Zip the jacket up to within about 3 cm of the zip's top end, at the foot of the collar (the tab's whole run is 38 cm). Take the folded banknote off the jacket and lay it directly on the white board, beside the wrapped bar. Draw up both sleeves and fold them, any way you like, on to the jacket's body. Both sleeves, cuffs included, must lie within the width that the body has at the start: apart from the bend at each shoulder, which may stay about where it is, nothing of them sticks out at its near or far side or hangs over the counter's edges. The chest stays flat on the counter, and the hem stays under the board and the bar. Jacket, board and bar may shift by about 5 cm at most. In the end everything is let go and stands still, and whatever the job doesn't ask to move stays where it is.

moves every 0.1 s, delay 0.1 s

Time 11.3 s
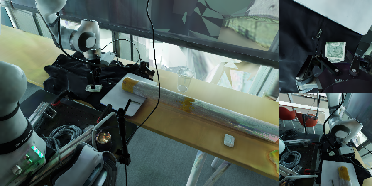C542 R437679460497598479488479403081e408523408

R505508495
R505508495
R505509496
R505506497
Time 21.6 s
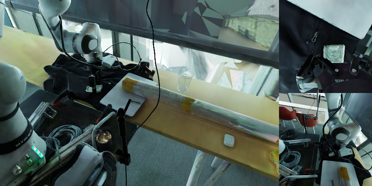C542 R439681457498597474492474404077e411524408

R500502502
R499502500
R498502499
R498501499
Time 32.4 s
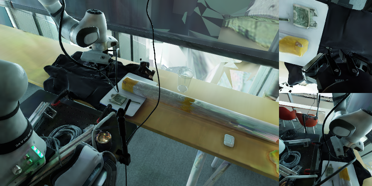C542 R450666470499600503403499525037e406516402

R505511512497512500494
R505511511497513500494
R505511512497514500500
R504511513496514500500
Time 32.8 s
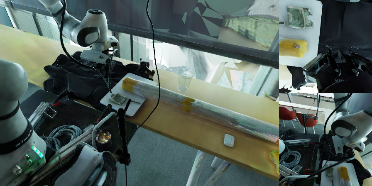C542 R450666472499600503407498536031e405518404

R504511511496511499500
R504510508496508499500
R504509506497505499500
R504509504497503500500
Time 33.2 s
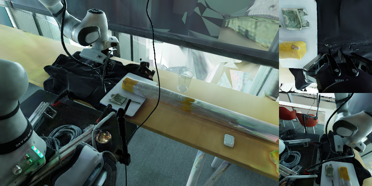C542 R450667474500600503410499543031e404519405

R504508503497503500500
R504508502497502500500
R504507502497502500500
R502505502
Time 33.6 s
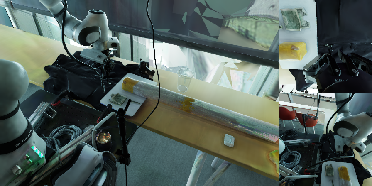C542 R450668474499600501410499545031e404520406

R501503502
hold
hold
R500498498
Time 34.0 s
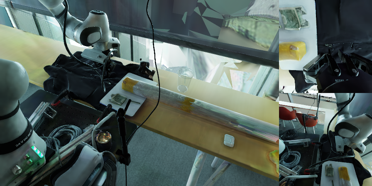C542 R451670475500600500411500545031e404522408

R500498498
R500498498
R499498498
R499498498
R499498498
R499498498
R499498498
R500505498
R501511498
R501515498
R501515499
R502517500
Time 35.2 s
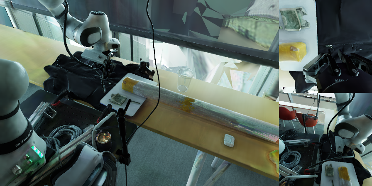C542 R451671474500600499411500546031e404523408

R502517502
R503517504
R504517506
R504518507503499499500
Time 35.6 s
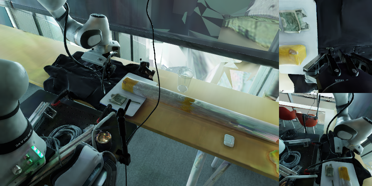C542 R451674473499600497411501546031e404524409

R504517508503499499500
R504515508503499499500
R504512509503499500500
R504509509503499500500
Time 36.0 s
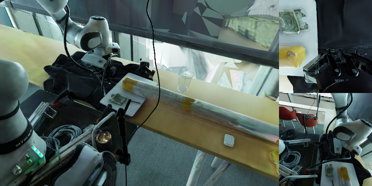C542 R451676472500600497411501545031e404525410

R503508509503499500500
R503508509503499500500
R503508508503499500500
R503507507
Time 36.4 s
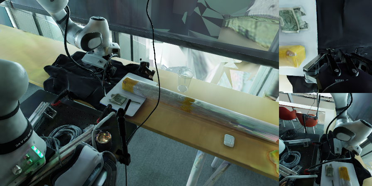C542 R451676473500600498411501545031e405526411

R502506505
R501503503
hold
hold
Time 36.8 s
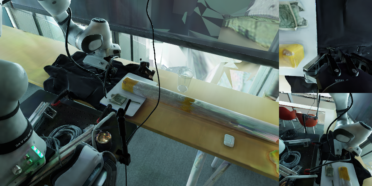C542 R452678474500600500411500545031e406527412

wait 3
R499499499
R499499499
R499499499
R499499499
R499499499
R499499499500500500469
R499499499500500500469
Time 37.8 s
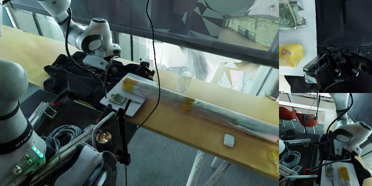C542 R452678475500600500410500545029e406527412

R499499499500500500471
R499499499500500500480
R500499498500500500489
R500499498500500500493
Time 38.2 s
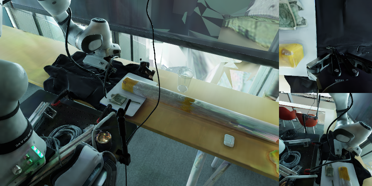C542 R452678475500600500410500545007e406527412

R500499498500500500493
R500499498500500500493
R500499498
R500499498
R500499498
R500499498
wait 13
R487500503
R475500507
R462500513
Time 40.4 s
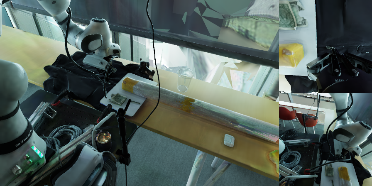C542 R451678475500600500410500544007e405527412

R451500518
R455499517
R454499518
R455500519
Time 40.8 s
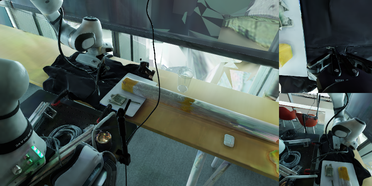C542 R440678479500600500410500543007e400527412

R453500521
R462500518
R461501519
R459502521
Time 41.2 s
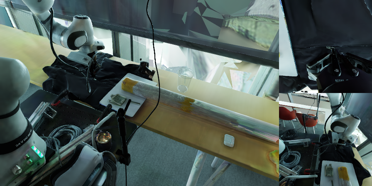C542 R429677484500600501410500543007e395527412

R455503523
R461504520
R460505521
R459507522498502500493
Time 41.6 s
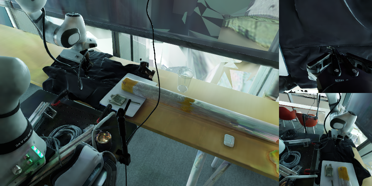C542 R417676489500600502410499544007e389527412

R454508525497502500493
R462508521497502500493
R460508523497502499493
R458508524497502499493
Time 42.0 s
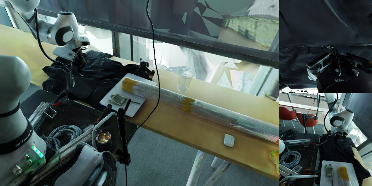C542 R407676494499600502410498544007e385529413

R454507526
R461507523
R460507523
R459508524
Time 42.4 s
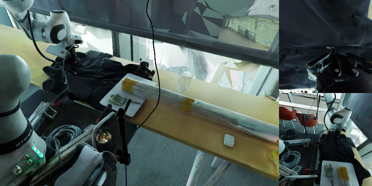C542 R396676499499600502410499544007e380531414

R455507526
R461507524
R460507525
R461507524
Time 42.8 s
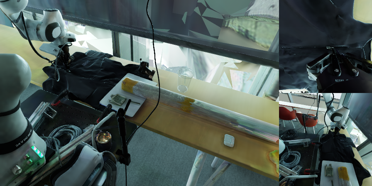C542 R385676503499600501410499544007e376534414

R462507524
R466507522
R470507521
R474507519
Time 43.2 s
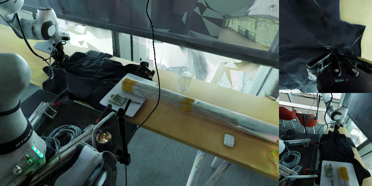C542 R377676507499600501410499544007e373537415

R478507517
R481507516
R483506515
R484506515
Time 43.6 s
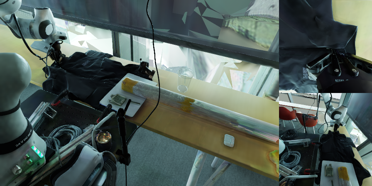C542 R372676509499600500410499544007e372539416

R484506515
R484506515
R486506514
R489506513
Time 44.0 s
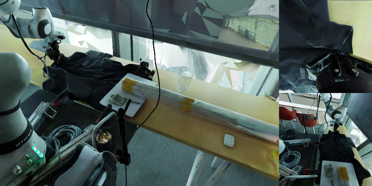C542 R370676510499600500410499544007e371540416

R491506511
R493506511
R494506510
R494505510
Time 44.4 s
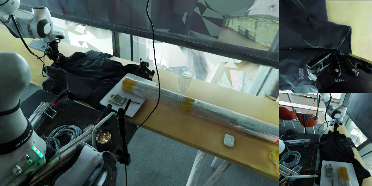C542 R369677511500600499410500545007e370541417

R495504510
R497501509
R500498507
R502497506
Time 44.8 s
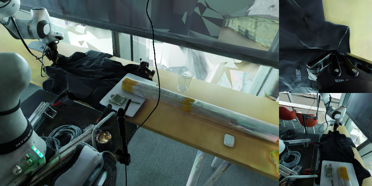C542 R367679512500600498411501545007e370543417

R503497504
R503497503
R504498502
R504498501
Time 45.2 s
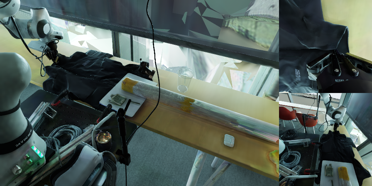C542 R366678513500600499411501546007e370544418

R504499501
R503499500
R503499500
R502499500
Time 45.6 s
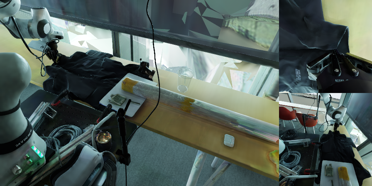C542 R367678513500600499411500546007e370544418

hold
hold
hold
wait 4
R500500498
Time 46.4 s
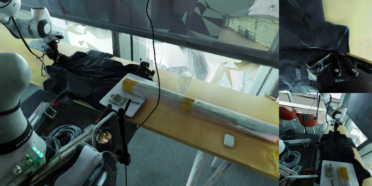C542 R367678514500600500411500546007e370544418

R500500498
R499500498500499500520
R499499498500500500520
R499499498500500500519
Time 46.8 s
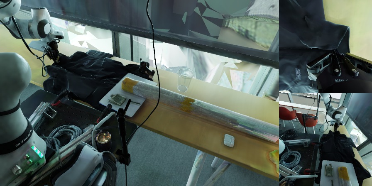C542 R368678514501600501410500545016e370544418

R498500495499500501511
R496501493
R496499495
R495499496
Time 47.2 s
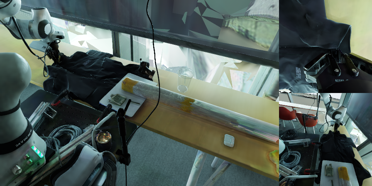C542 R369678514501600501410500544027e370544418

R495499496
R495499496
R495499496
R496500497
R497500498
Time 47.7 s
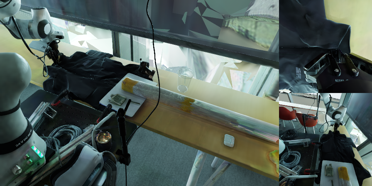C542 R368678514500600501410500544027e370543417

R503479499
R509458501
R522455507502501499505
R537458514505501497505
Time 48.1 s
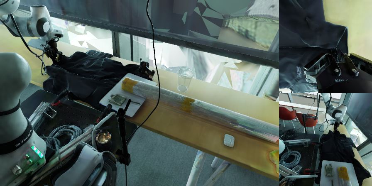C542 R367671514499600501411499545027e371540416

R542472514505500495500
R548487517506500494506
R549496521508499494506
R552500526510499493505
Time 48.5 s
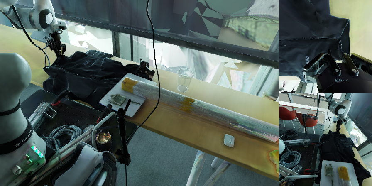C542 R378664517501600505411499546038e375535414

R541501522508499494500
R542501524509499494506
R544502528510499493506
R550502531511499492506
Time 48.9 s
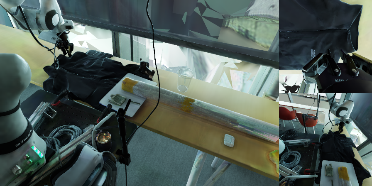C542 R387664520504599511411498546040e377535415

R542503526508499493500
R543504527508499493506
R545504530509498493506
R550504534511498492505
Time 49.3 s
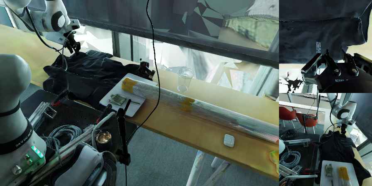C542 R398664525507598518411498546050e380536416

R542504530509498493500
R543504531509499493506
R544503534509499493506
R549503538511499492506
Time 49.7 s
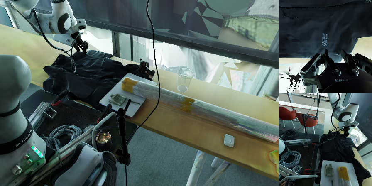C542 R409664529511596525411498546054e384538418

R541503533509498493500
R543505533509498493506
R544504534509498493506
R548504537510498492505
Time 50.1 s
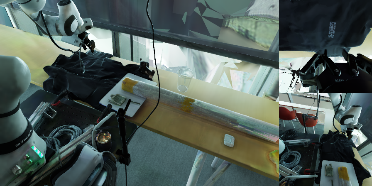C542 R420664534515594531412498547063e387541420

R539504533509498493500
R539507534509498494504
R540510535509498494500
R542511537509498494500
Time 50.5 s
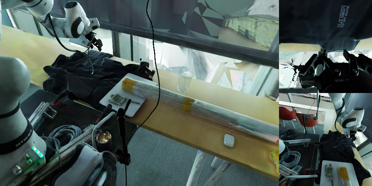C542 R430664539518591537412499547067e391545422

R535511532508498494500
R530514531507498495500
R524516529506497496500
R520516529505497496500
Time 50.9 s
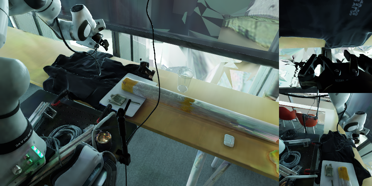C542 R439667544521589541412499547067e395551425

R520515527505497496500
R518514525505498496500
R516512523504498497500
R514511522504498497500
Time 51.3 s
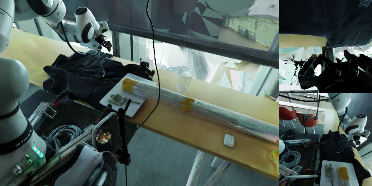C542 R442670547522588542412499547067e398556426

R513510521504498497500
R513510520504498497500
R513510518503497497500
R511508517503497497500
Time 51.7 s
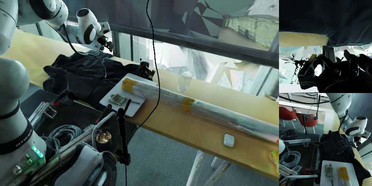C542 R444671549522588543412499547067e399559427

R509507515503498497500
R507505513503498497500
R506504512502498498500
R506504512502498498500
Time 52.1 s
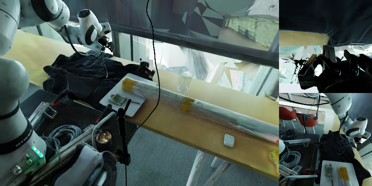C542 R445672550522587544412499547067e400562427

R506504512502498498500
R505504511502498498500
R504502509502498498500
R501499508
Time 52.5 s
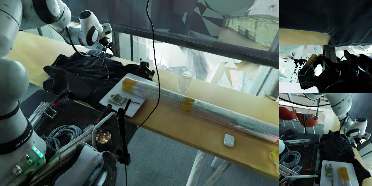C542 R447674551523587544411500546067e401564427

R500497505
R499496503
R499497500
R500498498
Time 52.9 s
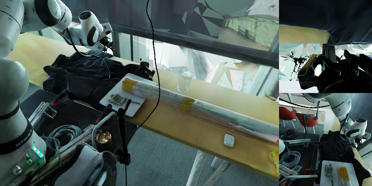C542 R447673553523586546411500545067e401566428

R500499497
R500500497
R499500497
R499500497
R499500497
R500500497
R500500497
R500499498
R499498498
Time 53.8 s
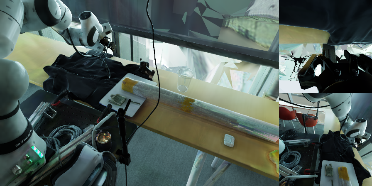C542 R447674553523586546411500545067e401566428

R499498499
R499498499
R501506504
R504515508
R504515508
R506521512
R506524515
R506525517
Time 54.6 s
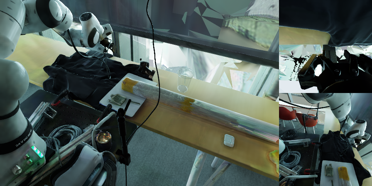C542 R448677553523586546410501544067e402569428

R505521516
R504519515
R503517514
R502516514
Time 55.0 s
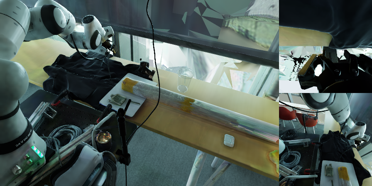C542 R449680555523586546410501544067e404575428

R502516513
R502516513
R502517512
R501515511
